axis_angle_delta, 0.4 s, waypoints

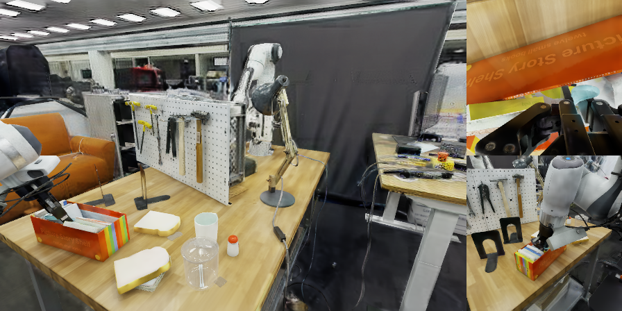R 422 269 86, 35 -7 -93, 17 98 -1, 13. Camera 141 -463 486, 83 46 -30, 49 -87 1

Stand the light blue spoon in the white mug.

position: -0.3 -1.9 9.7; rotation: 0.51 0.83 0.22 4.2; gripper: 0.0
